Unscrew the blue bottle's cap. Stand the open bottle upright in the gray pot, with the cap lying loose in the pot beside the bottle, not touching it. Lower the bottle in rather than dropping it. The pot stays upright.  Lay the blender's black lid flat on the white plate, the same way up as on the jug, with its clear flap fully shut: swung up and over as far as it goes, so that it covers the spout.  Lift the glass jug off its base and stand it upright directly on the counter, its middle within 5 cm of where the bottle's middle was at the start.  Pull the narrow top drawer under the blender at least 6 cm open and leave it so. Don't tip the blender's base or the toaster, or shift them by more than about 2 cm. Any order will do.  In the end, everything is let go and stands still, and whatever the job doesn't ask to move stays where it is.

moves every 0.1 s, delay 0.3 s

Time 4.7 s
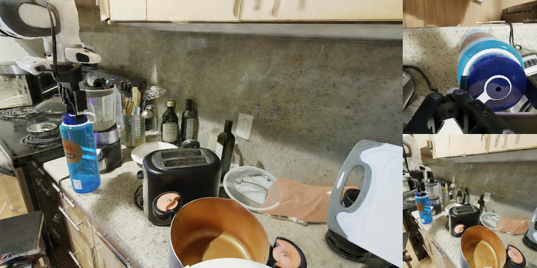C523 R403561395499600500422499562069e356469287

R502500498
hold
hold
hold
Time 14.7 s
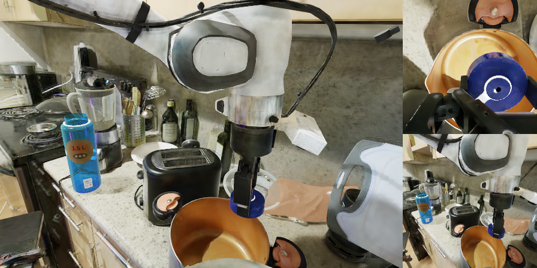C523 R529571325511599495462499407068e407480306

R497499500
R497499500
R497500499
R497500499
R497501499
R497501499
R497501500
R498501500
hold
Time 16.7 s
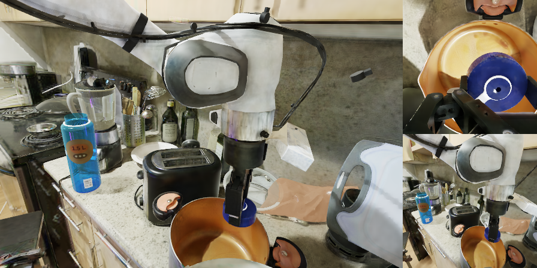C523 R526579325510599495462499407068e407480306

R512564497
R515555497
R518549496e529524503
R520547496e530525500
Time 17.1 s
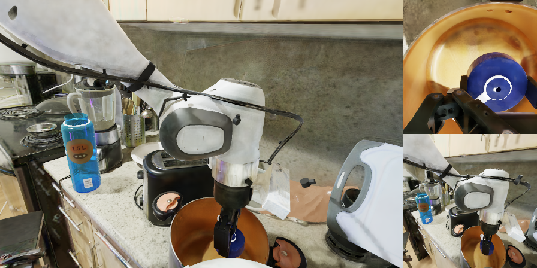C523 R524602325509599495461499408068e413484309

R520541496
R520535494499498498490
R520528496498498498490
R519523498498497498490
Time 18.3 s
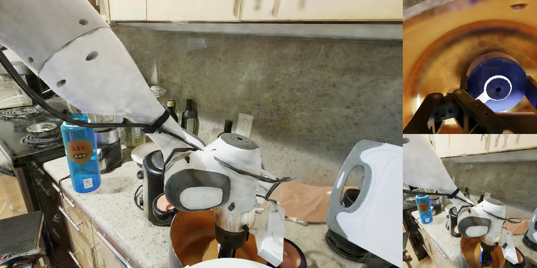C523 R527624323509600497460501408068e424494309

R505504500
R503502500
R502502500
hold
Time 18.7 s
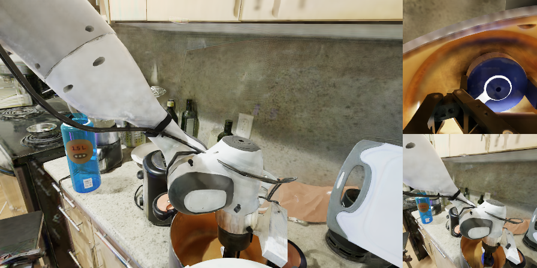C523 R530625323511599495462500408069e426495309

hold
R501502500500500500514
R500501499500500500509
R500501499500500500509
hold
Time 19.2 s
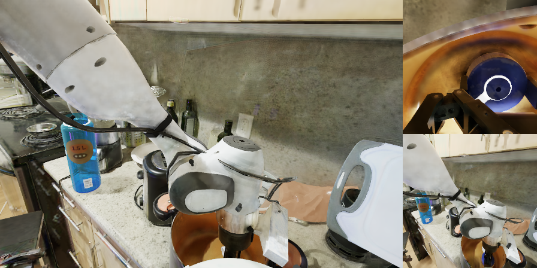C523 R530625323511599495462500407069e426496310

hold
R498497501
R498496501
R498497501
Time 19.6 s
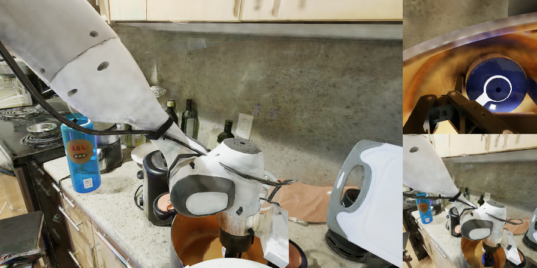C523 R531626323511599495462500407078e427497310

R497497500
R497497500
R497497500
R496489500
R495481500
R492459501
R487439501
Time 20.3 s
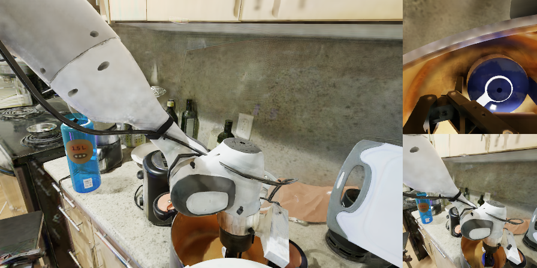C523 R531626323511599495462500407078e426496310

R482420502
R478408502
R474404502499502502500
R472405503499502502500e454464480
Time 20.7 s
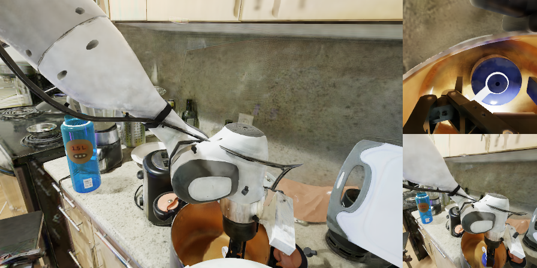C523 R532615324513599496463501407078e422492308

R463416509499503503500e453468481
R455426515499504503500
R441441524500506504500
R428453531500507504500
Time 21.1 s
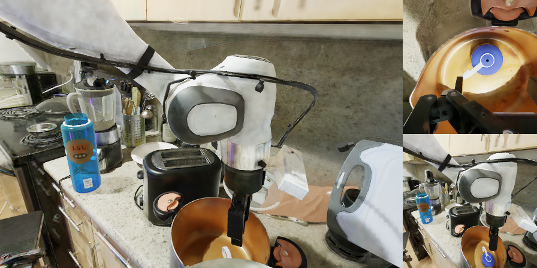C523 R529586325514599496464501407078e410481303

R418462536500507504500
R412466538500507504500
R410469538501508504500
R410471536501508504500
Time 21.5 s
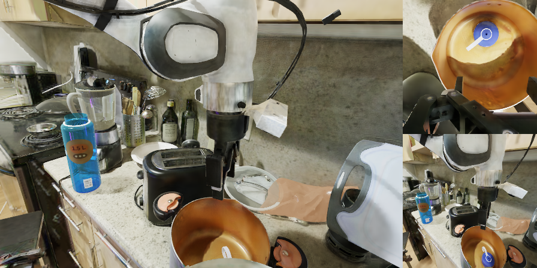C523 R516566334512599496460501408078e397474299

R410476535501508504500
R411479535501508503500
R410485537501508503500
R409489538501508504500
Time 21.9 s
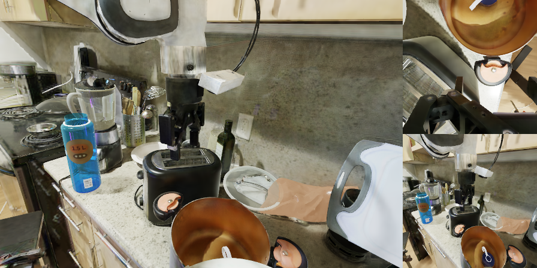C523 R493555348509600497455501411078e382470295

R408494539502508504500
R408498540502508505500
R408500540502508505506
R409502540502509505506
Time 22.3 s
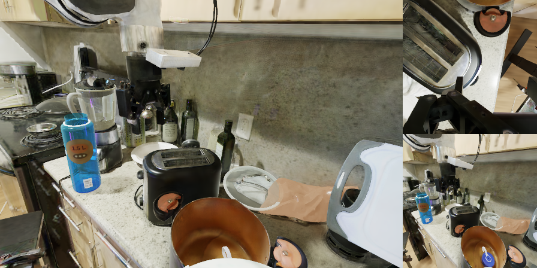C523 R469549361508600496450501414078e370468290

R410502541503509505506
R411501540503509505500
R414501538502508505500
R417500537502508505500
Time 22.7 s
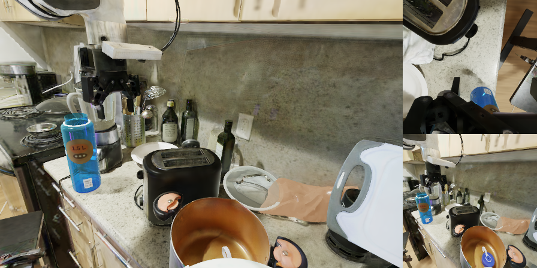C523 R443548375506600497444501417084e361468287

R428500531501507505500
R438500526501507505500
R456500518501505504500
R468498513501505504500
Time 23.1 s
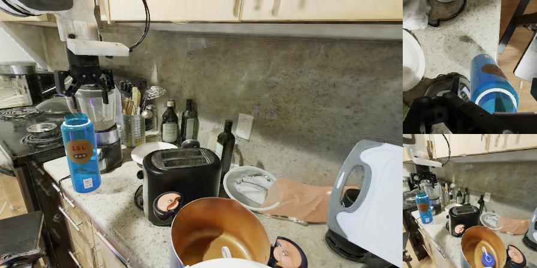C523 R419549388504600499440502420085e357469285

R481497507501504504500
R488497505501503504500
R492496503501502504500
R492496503501502504500
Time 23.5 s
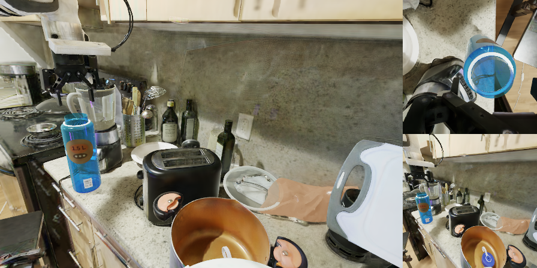C523 R407549394504600499437501422085e355469285

R492496503501502504500
R493496503501502504500
R494496502500501503500
R496497500
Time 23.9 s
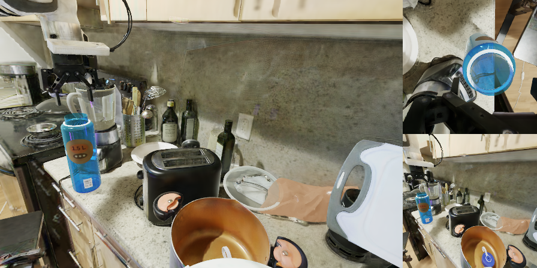C523 R406549394503600499436501423085e355469285

R497499500
hold
hold
hold
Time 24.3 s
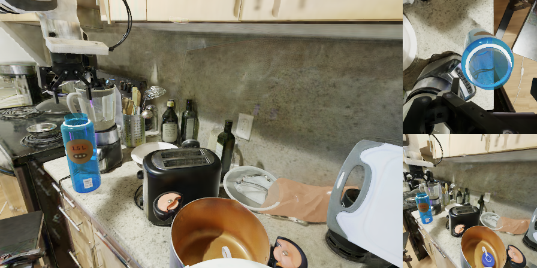C523 R405548395501600500435501424085e355469285

R501502501
hold
hold
hold
hold
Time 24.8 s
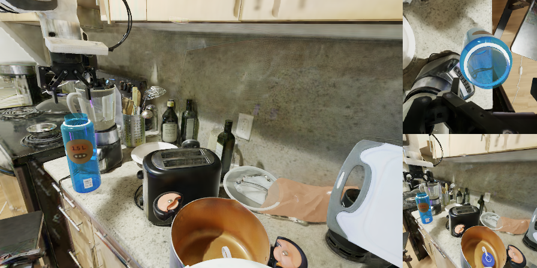C523 R404548395500600500435500424085e356469285

hold
hold
hold
R500507500
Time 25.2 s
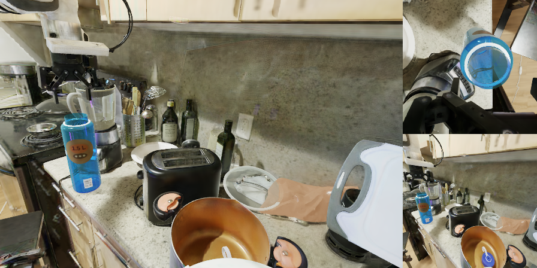C523 R404549395500600499435499424085e356469286

R500515499
R500528499
R501540499
R501539500
R501534501
R501522501502500498500
R501513501503500498500
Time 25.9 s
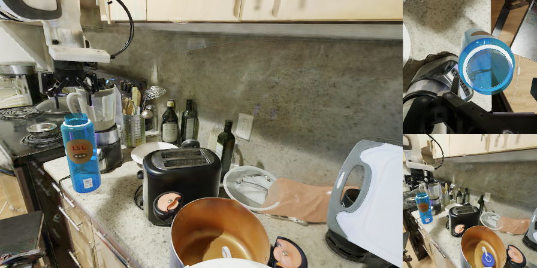C523 R404554395498600498435497424085e357469287

R501507501503500497500
R501505501503500497500
R500505501503500498460
R500505500503500498460
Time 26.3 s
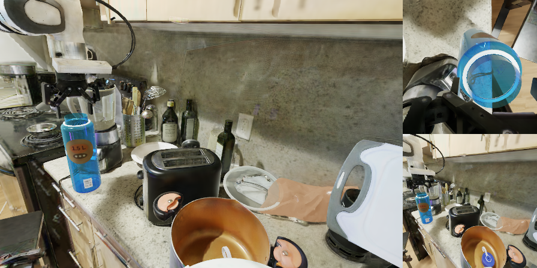C523 R404560395498600497435497424085e358469288

R500504499502501498460
R500502498501501498460
R500500498501501499460
R500496497501501499460
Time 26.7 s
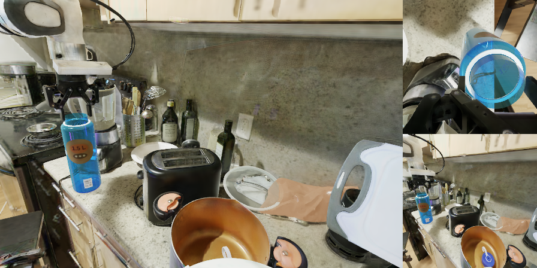C523 R404561395499600499435498424068e358469288

R500496498501501499460
R500496498
R500496499
R500496500
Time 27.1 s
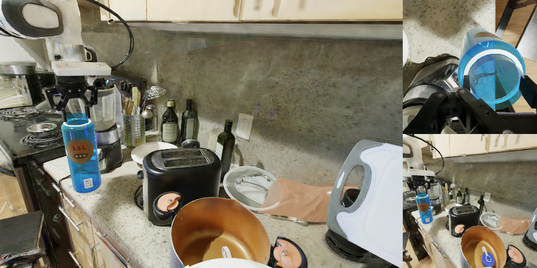C523 R404562395500600499435499424062e358469288

R500496500
R500488500
R500480499
R500457498
R500437497
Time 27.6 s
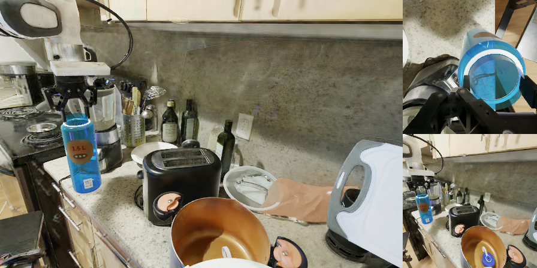C523 R404561395500600500435500424062e357469287

R500415495
R501403494
R504400493
R507401492497500502490
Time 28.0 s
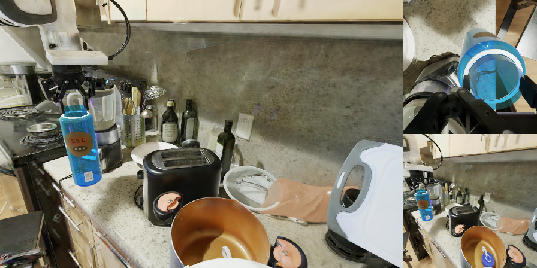C523 R404552395502600501435502424062e355469284

R518413487497500502490
R529425483496500502490
R547444476496499502490
R560459471495498502490
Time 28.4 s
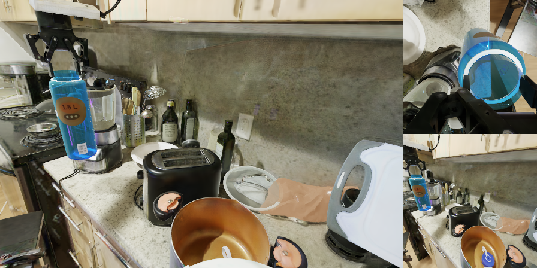C523 R403524393502600503435503424062e353470282

R575476465495498502490
R584488460495498502490
R589495456496497502490
R589498454496497502490
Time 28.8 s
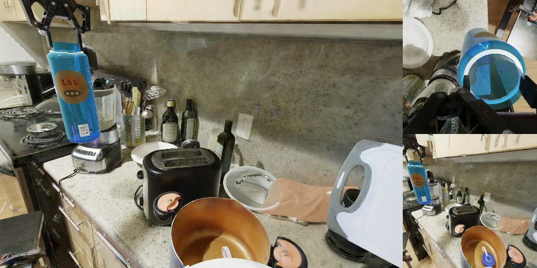C523 R413507386502600504433504425062e355469282

R589498453496497502490
R588498453496497501490
R588497454496497501490
R589498454496497501490
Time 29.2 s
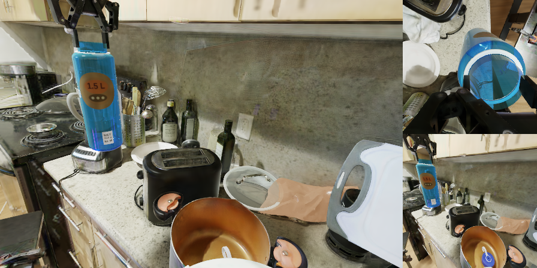C523 R437506373501600503433503426062e360469284

R590499455497497501490
R591500455497498501490
R592505455497498501490
R592510455496498501490
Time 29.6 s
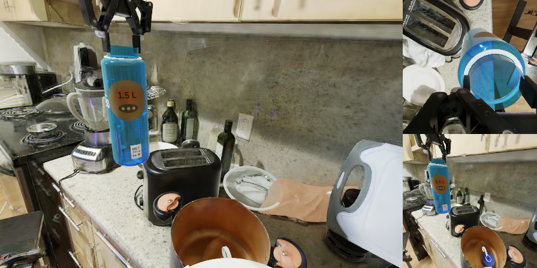C523 R461507358501600503433503425062e368468287

R589516457496497501490
R586521459496497501490
R576522466497497501490
R567521472497497501490
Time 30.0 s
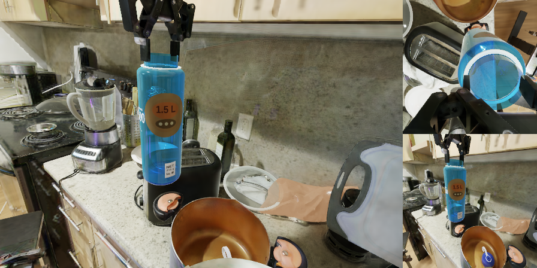C523 R484509344501600503433503426062e379469292

R550515481498497501490
R538509488
R525503495
R517500498
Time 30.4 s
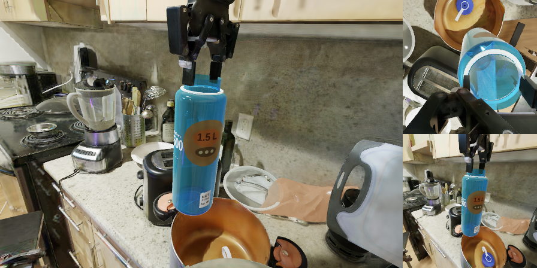C523 R503516333500600500433500426062e391472296

R512499499
R510500498
R509501498
R509502498
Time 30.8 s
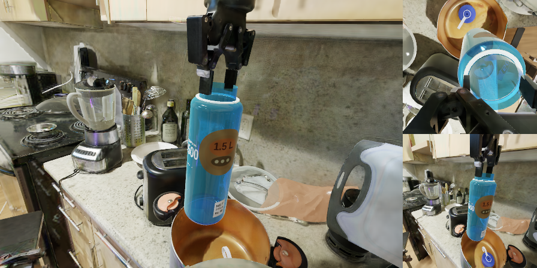C523 R508517331501600500434500425062e396474298

R508502498
R505501498
R501499498
R498498499
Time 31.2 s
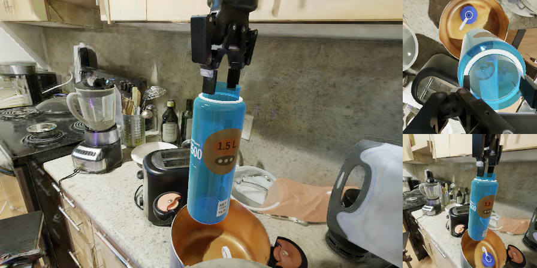C523 R510517331501600500435501424062e398474298

R497497500
R497498500
R497499500
R498501500
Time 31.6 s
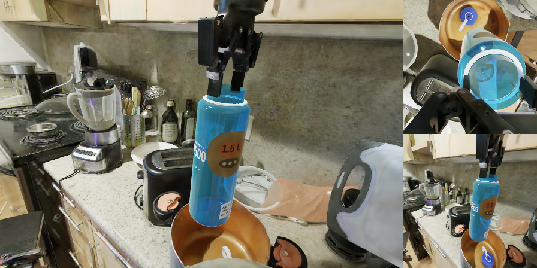C523 R511518331500600499435499424062e400475299

R498501500
R498501500
R498501500
R498501500
R498501500
R498501500
R498501500
R498501500
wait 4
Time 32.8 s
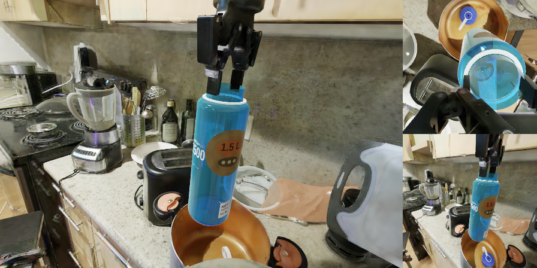C523 R511517331499600499435499424062e400475299

hold
hold
hold
hold
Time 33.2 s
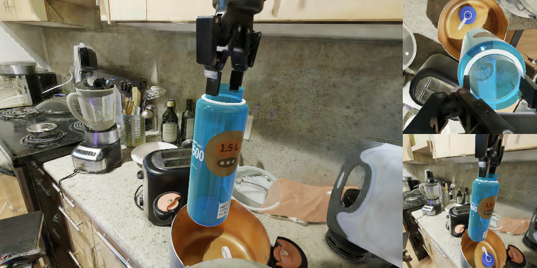C523 R511517331499600499435499424062e400475299

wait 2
R502500501
R502500500
R502500500
R501507500
R499513501
R495532501
R491547501
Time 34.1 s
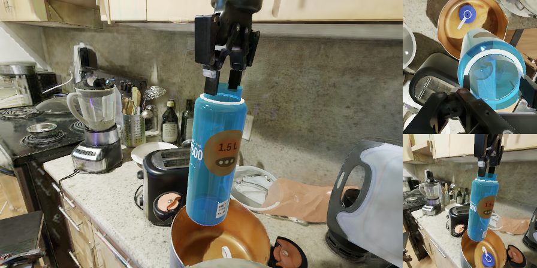C523 R510517331499600500435499424062e399475299

R489559500
R488566498
R489567497
R491566496
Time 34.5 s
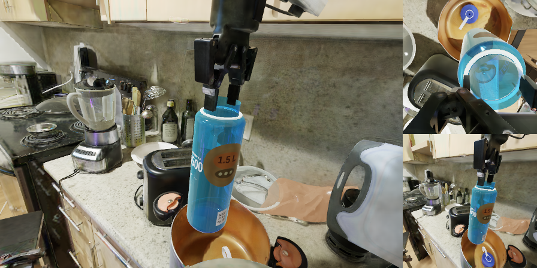C523 R510526332499600500435500424062e398474298

R493557496
R494548496
R495534496
R497523496
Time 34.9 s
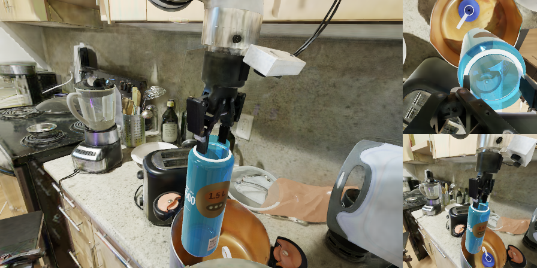C523 R509547332498600501435499424062e395473297

R498514497
R499510497
R500504498
R500501498
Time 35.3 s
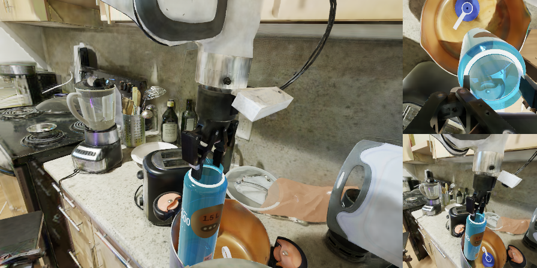C523 R508559332498600500435499424062e395473297

R500501498
R500501498
R501501498
R501501498
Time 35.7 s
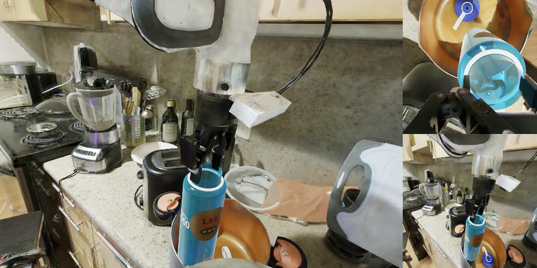C523 R507560332499600501435500424062e395473297

R501501498
R501501498
R501501497
R500501497
R500501498
R500501498
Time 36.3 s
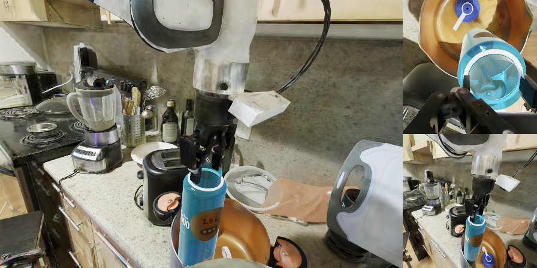C523 R507560332499600500435500424062e394473297

hold
hold
R500501499500500500519
R500501499500500500519
R500501499500500500519
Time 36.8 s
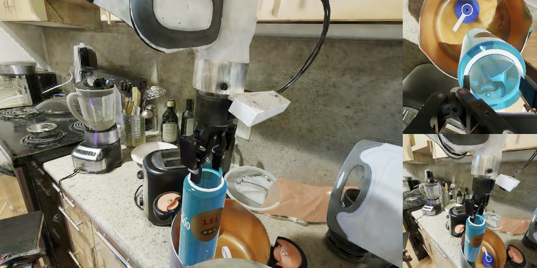C523 R508560331500600500435500424062e394473297

R500500499500500500513
R501499500501500500505
R501498501
R501498501
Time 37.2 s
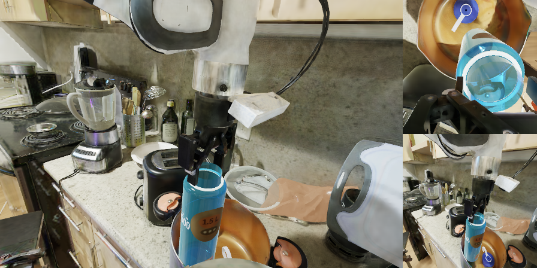C523 R507561331500600499435499424079e394473297

R500498501
R500498501
hold
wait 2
R500493501
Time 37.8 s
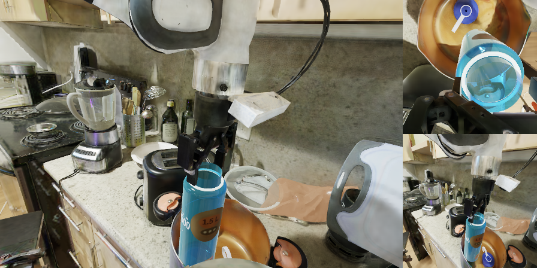C523 R508561331500600499435499424082e394473297

R500485501
R499464502
R497446504
R484439514
R473440525
R456456543499499502500
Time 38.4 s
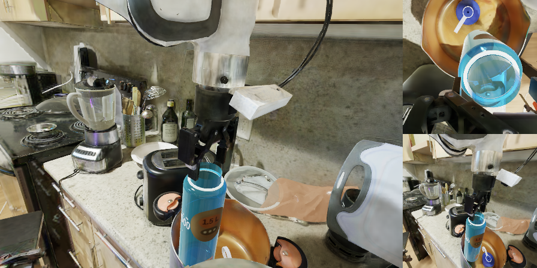C523 R508556331501600500435501424082e393472297

R443470556
R435480562497499502500
R431486561497499501500
R430489557496499501500
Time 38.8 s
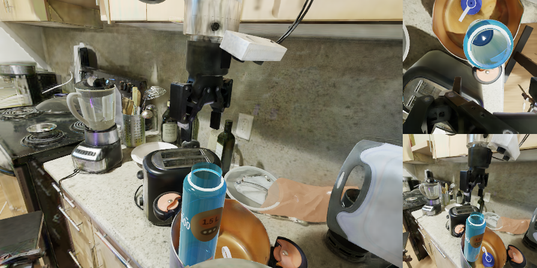C523 R501539339502600502436503423082e388471295

R430489553496499500500
R431488551496499500500
R432488551496499500500
R432488551496499500500
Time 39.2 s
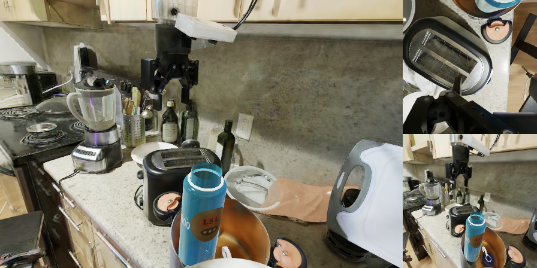C523 R483534360502600502438503422082e380469295

R433488552496499500500
R434488553496499500500
R436487555496499500500
R437485557496499500500
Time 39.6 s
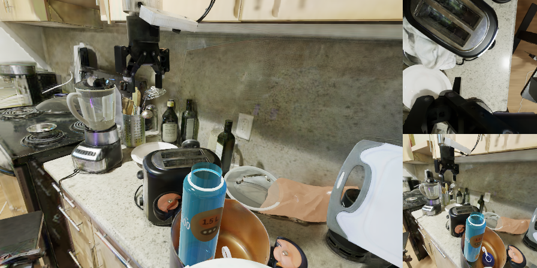C523 R463530379502600502440503420082e375469295

R439485558496500500500
R441488561496500500500
R443492563496500501500
R445496564496499500496
